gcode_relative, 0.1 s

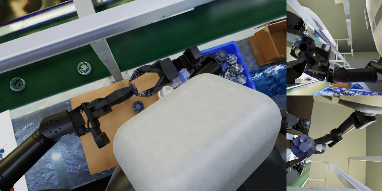R 266 26 256, -18 96 23, 98 15 14, 50. L 263 35 256, 13 -95 27, 4 -27 -96, 50. Camera 144 38 847, 14 -5 -99, -34 -94 0

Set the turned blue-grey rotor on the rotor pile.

T1 G91 G1 X0.0 Y0.0 Z0.0 A0.0 B0.0 C0.0 S46.0
T2 G91 G1 X-0.7 Y0.2 Z-0.1 A-0.3 B0.0 C0.0 S70.1
